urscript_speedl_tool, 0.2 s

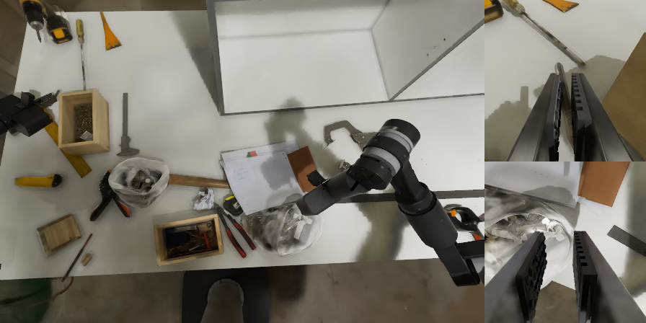R 207 677 85, 0 100 0, 85 -1 52, 17. L -594 803 412, 41 49 77, 88 -1 -47, 7. Camera 870, 3 97 25, 100 -3 0

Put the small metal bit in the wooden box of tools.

speedl(in_tool([0.000, 0.000, 0.000, 0.00, 0.00, 0.00]), a=5) # right
rq_move(204) # right
speedl(in_tool([0.203, 0.047, -0.129, -0.01, -0.01, -0.01]), a=5) # left
rq_move(255) # left
